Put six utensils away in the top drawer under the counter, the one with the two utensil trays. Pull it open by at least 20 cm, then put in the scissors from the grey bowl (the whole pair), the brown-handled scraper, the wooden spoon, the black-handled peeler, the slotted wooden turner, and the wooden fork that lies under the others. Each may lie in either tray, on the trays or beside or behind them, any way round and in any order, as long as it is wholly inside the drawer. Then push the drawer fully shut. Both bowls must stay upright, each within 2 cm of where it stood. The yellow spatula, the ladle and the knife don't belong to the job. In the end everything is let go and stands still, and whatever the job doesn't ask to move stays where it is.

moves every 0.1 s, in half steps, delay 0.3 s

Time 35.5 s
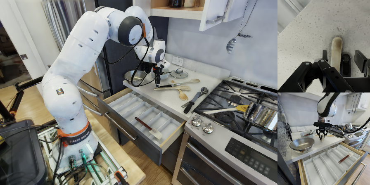C536 R530651485500600500496500600051e477526396

R499496496
R499496496
R499496496
R499496496
R499496496
R499496496
R499498496
R497498495
R496500497
R496500497
R496500497
R496500497
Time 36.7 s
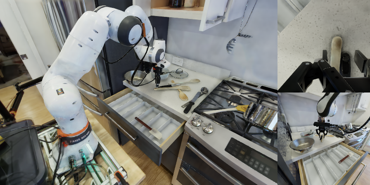C536 R530651484500600500496500600051e477525396

hold
hold
hold
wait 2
R497518504
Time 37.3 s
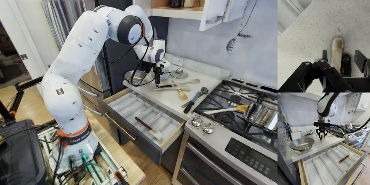C536 R530651484500600499496501600051e476525396

R495534505
R497544506
R500552510
R503554515
R507550518
R507542516
R509536516505500495500
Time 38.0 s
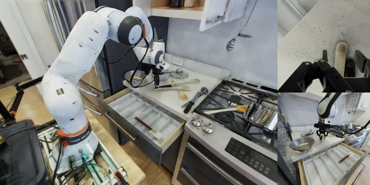C536 R528654483499600498496502600051e477526396

R509528516505500495500
R508524514
R506522511
R506520511
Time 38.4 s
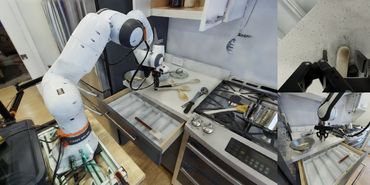C536 R528659482498600499496501600051e478528397

R506520511501500496460
R506518511501500496460
R508518514501500496460
R508516514501500496460
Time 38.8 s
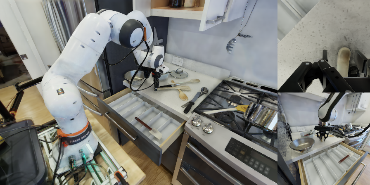C536 R528660482498600499496500600050e478528397

R508516514501500496470
R508514514503500496478
R510514512503500496478
R508512512501500496478
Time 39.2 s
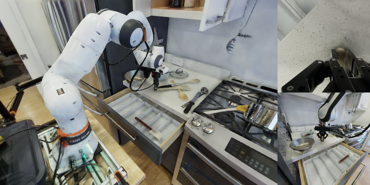C536 R528660482498600499496501600021e478528398

R501478504500508498490
R494444497500514500490
R478430475498522500490
R460420454496528501490
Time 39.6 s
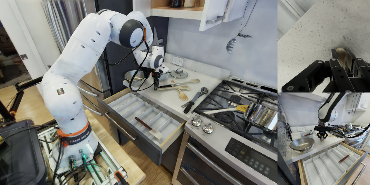C536 R528660483499600500496500600021e478528398

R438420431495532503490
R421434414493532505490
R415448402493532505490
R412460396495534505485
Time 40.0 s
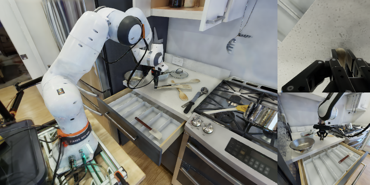C536 R527655482501600500507500600021e475524396

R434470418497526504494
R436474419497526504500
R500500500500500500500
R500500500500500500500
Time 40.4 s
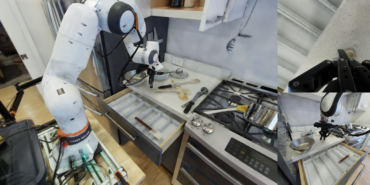C536 R518650473499600497522503597000e469515392

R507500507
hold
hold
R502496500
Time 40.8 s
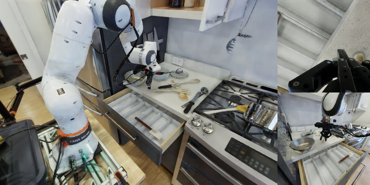C536 R514650469499600496527504596000e467512390

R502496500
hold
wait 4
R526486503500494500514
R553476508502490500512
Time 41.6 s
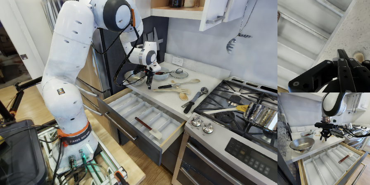C536 R515650470499600496527504596000e467513390

R553476508502492502511
R566482508502492502520
R573490510501492504518
R583494516501490506518
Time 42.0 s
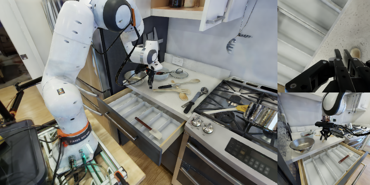C536 R519648470501600497523502597011e468513390

R562500514501492506511
R566506517501494506517
R570510517501492506515
R576510519501492506512
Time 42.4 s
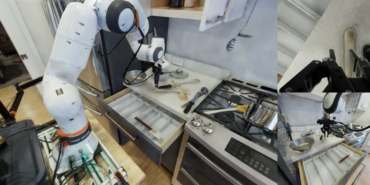C536 R530644471502600498518501598029e471515390

R562508516501494506500
R556514515501496506505
R546518515501498504505
R542518514
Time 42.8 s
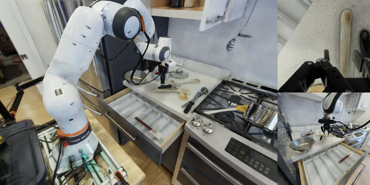C536 R541644473502600499514501599045e476520391

R536518513
R531514510501498504500
R527512507
R524510504
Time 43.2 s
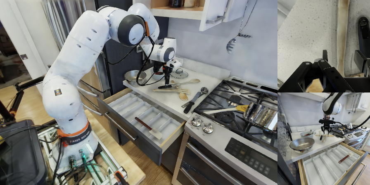C536 R548646474502600500512500599050e480525392

R522508504
R520508504
R520508504
R514508503
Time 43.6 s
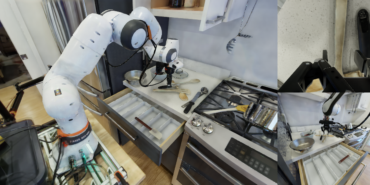C536 R552648475501600500511499599050e482529393

R508506501
R504504501
hold
hold
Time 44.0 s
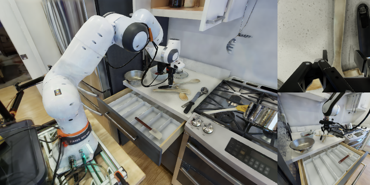C536 R555648476501600501511499599050e483531394

hold
hold
hold
hold
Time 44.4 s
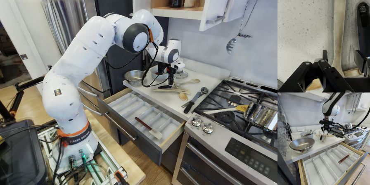C536 R555649476501600500511500599050e483531394

R497500504
R497500504
hold
hold
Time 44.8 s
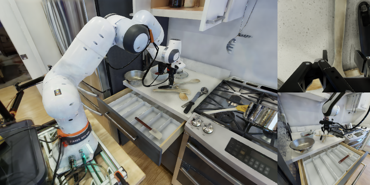C536 R555649476500600500511500599050e484532394

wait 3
R502510502500500502494
R505522507498500502494
R505536507500500502495
R504544509
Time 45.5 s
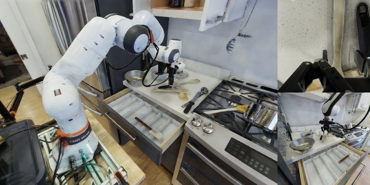C536 R555649476500600500511500599050e484533394

R503548507
R505548507
R506540509
R510534510
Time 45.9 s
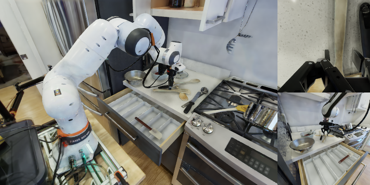C536 R555653476497600499511501599044e485535395

R510526510501498494500
R509520508501498492500
R509516508501498492500
R507512505501498492500
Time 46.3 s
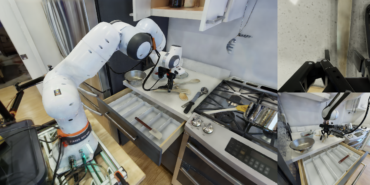C536 R554659476495600499511501599044e487539395

R507510503500498492500
R508508501500498492500
R508506501500498492460
R508506501500498492460
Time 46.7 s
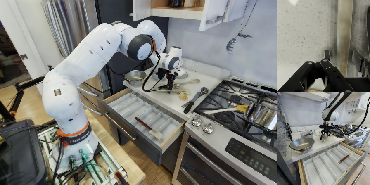C536 R554661476495600500511501599044e487540396

R508504501500498492460
R508504501500498492467
R506504499500498492476
R505504497499500494481
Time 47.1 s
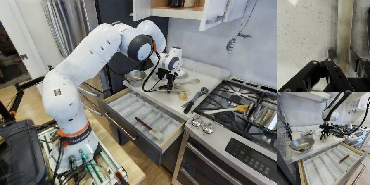C536 R554662476495600500511501599028e487540396

R501504494499500496481
R501504492498502498481
R495468485498504498490
R490432480496508499490
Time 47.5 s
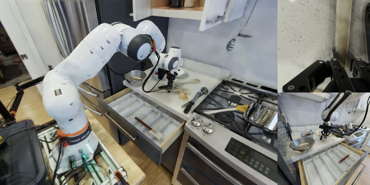C536 R555662477498600500510500599019e487540396

R468402453496516499490
R446378431494524501490
R426396408493528503490
R412422396493528505490
R405448390495530507490
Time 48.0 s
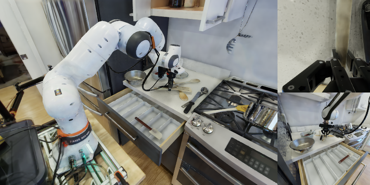C536 R555656476500600500513500599019e485536395

R424468416497522506490
R428482421499522504490
R428490421499524504490
R422494416499528504490
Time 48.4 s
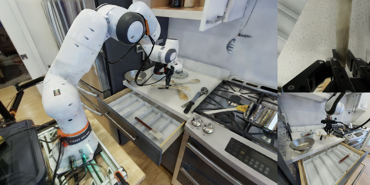C536 R547646465499600497524503597019e479522389

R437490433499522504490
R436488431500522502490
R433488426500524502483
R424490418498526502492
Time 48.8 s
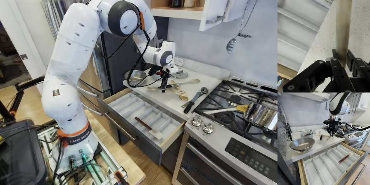C536 R539647456497600496532505595018e474515385

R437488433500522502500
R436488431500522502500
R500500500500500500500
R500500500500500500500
